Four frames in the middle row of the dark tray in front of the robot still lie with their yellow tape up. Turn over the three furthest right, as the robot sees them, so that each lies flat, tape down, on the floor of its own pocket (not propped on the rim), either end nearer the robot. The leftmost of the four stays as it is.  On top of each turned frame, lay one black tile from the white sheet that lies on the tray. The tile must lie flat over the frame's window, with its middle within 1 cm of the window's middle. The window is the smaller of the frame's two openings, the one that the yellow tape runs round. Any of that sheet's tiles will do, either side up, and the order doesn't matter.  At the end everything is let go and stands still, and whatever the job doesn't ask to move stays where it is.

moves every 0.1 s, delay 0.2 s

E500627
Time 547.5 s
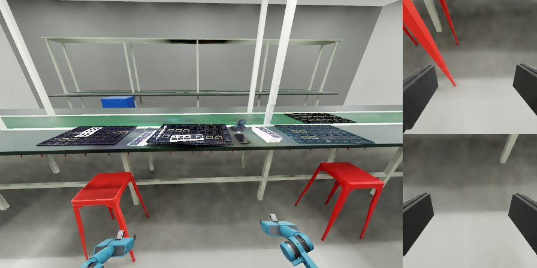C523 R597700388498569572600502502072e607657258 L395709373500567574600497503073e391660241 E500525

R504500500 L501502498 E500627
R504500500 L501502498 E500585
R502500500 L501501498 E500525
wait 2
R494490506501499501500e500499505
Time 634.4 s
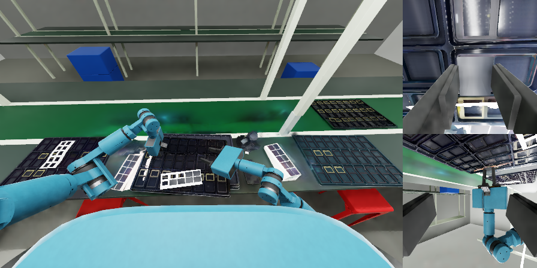C549 R503643342424538553443499418067e607650254 L435676366500600501492501400030e387618310 E500548

L497506499e498502498
hold
hold
hold
hold
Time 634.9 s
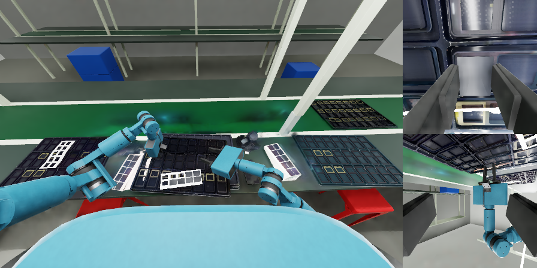C549 R503643342424538553443499418067e607650254 L433679366500600501492501400030e386619309 E500548

L499503499
L498507499
L498508499499501499500
L499507499
L499505499
L499504499
L499502500500500500514
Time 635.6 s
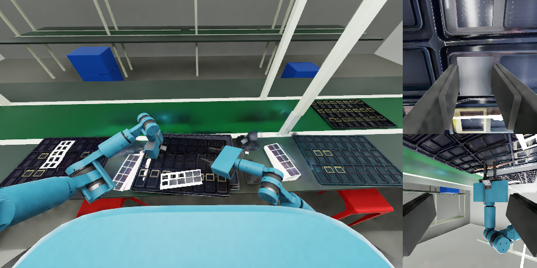C549 R503643342424538553443499418067e607650254 L433682365501600500491500400030e386620308 E500548

L500500500500500500509
L500493500
L500487500
L500486501
L500486501
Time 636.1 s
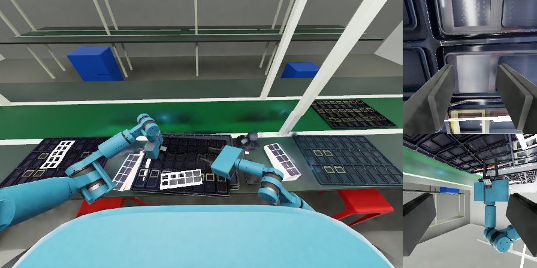C549 R503643342424538553443499418067e607650254 L433682365501600500490500400040e385620308 E500548

L500486500
L500486500
L500492501
L500498501
hold
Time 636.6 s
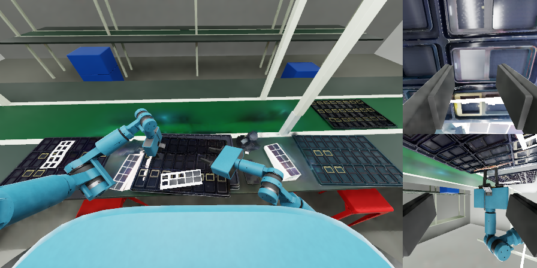C549 R503643342424538553443499418067e607650254 L433675365501600500490500400040e385618310 E500548

hold
L508503490500500501500e507508495
L527509465501499504500e523526482
L548513437501497504500e542544465
L559507420502493501500e554551450
L556496417502489497500e556547442
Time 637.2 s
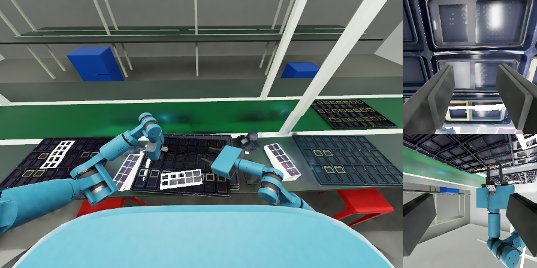C549 R503643342424538553443499418067e607650254 L439677356497600502493501400040e391624305 E500548

L543490429501487495500e548535446
L525491454500490496500e532520463
L510496482500496498500e513507485
L503499496
hold
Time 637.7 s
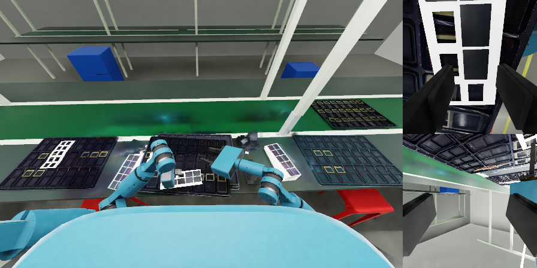C549 R503643342424538553443499418067e607650254 L459675324499600503511504401040e413642282 E500548

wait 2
L500505500
L499510501
L499513501501500499500
L499513500
L498507499
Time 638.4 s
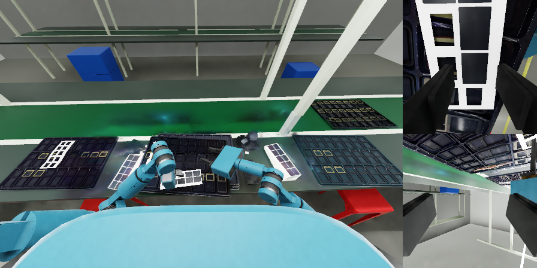C549 R503643342424538553443499418067e607650254 L460677323500600504513504401040e413643281 E500548

L499506500
L500509500
L499508500
L499506500
L500503500500501500487
